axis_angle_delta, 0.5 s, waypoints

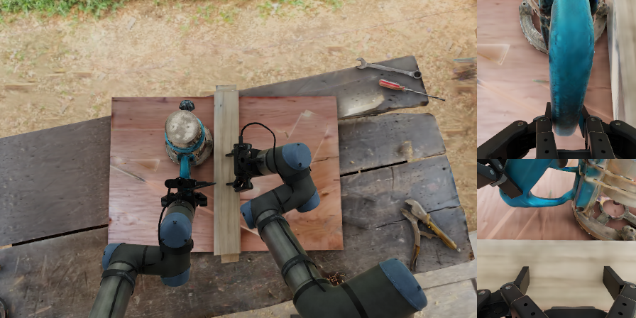R 615 29 59, -2 65 -76, 100 3 0, 88. L 538 154 88, 40 2 -91, 2 -100 -1, 31. Camera 406 -6 1457, 17 0 -98, 1 -100 0

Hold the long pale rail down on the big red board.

right position: 0.0 0.0 0.0; rotation: -0.88 0.46 -0.12 0.6
left position: 1.6 -0.2 0.0; rotation: -0.97 -0.17 0.19 0.2; gripper: 2.0
